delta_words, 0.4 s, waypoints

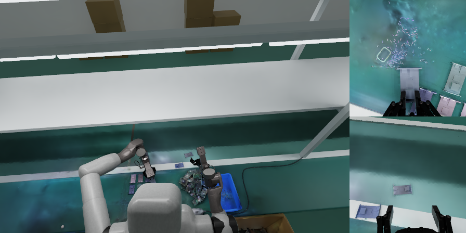R 125 1072 602, -19 57 80, 97 0 23, 70. L -196 1154 502, 16 93 -33, -91 1 -41, 15. Camera 1201, -2 73 68, 100 3 0

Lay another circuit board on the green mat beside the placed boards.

L left 31 down 21 near 37 cw 20 close 15
